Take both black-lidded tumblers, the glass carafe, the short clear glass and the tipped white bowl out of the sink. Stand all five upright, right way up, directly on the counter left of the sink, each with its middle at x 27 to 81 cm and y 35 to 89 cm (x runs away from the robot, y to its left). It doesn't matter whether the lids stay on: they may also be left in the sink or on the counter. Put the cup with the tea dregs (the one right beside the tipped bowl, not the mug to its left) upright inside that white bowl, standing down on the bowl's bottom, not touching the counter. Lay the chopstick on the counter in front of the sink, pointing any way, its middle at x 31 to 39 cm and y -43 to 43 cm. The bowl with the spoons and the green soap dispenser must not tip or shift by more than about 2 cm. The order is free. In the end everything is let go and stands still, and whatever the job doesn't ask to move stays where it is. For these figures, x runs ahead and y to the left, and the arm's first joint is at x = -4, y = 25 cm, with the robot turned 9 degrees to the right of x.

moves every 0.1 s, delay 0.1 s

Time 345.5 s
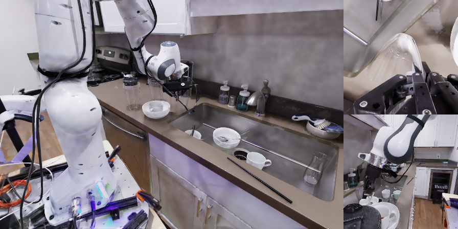C528 R508598485512592537401511504007e456470383

R504504539504503499493
R509508535505504499493
R510510533505505499493
R510509532505505499493
R512507531505505499493
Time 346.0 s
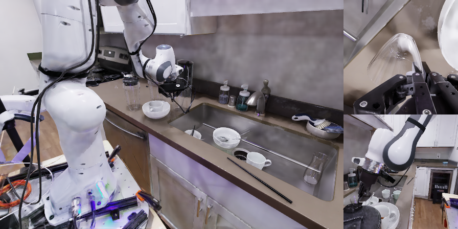C528 R502603491511593536401511502007e457473388

R513504530505505499493
R515502528505505499493
R516501527505505498493
R516501526505505498493
R514504525505504499493
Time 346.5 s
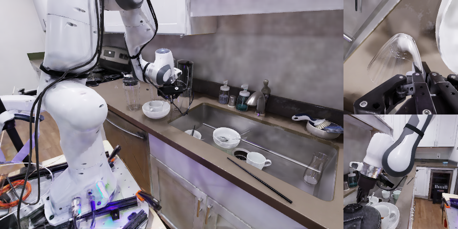C528 R501606493511592537401511502007e458475391

R513504524505504499493
R514504522504504499493
R513504521504504500493
R513504520503505500493
R513504520503505500493
